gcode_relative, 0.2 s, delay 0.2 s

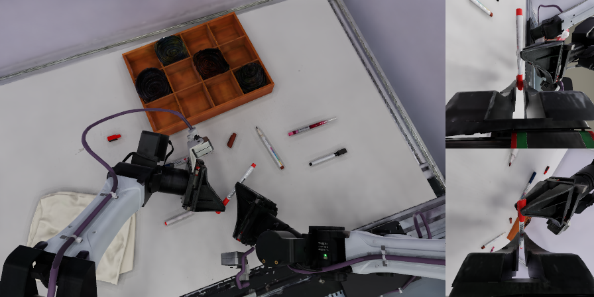R 223 -61 99, 71 45 -54, 30 50 81, 9. L 214 -8 81, -42 -85 -32, -55 -4 83, 13. Camera 152 4 755, 26 -9 -96, -34 -94 0

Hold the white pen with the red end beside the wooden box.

T1 G91 G1 X-2.1 Y0.8 Z-2.1 A-0.3 B0.8 C1.1 S38.1
T2 G91 G1 X1.7 Y-1.4 Z0.3 A0.0 B-0.3 C0.0 S0.0
